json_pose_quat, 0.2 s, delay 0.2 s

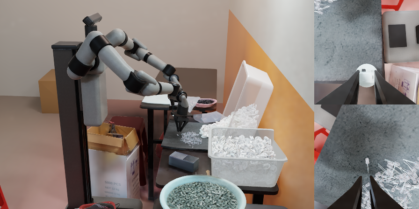R 424 3 50, -13 -5 -99, 85 51 -14, 10. L 392 180 77, -9 -48 -87, -100 8 6, 20. Camera 471 -1757 830, -9 94 -34, 100 9 0
{"right": {"position": [0.424, 0.003, 0.050], "rotation": [0.043, -0.491, -0.869, 0.054], "gripper": 0.010}, "left": {"position": [0.392, 0.180, 0.077], "rotation": [0.204, 0.663, -0.705, 0.150], "gripper": 0.020}}

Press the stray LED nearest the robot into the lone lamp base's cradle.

{"right": {"position": [0.423, 0.002, 0.042], "rotation": [0.041, -0.469, -0.880, 0.070]}, "left": {"position": [0.391, 0.180, 0.076], "rotation": [0.206, 0.663, -0.704, 0.148], "gripper": 0.015}}
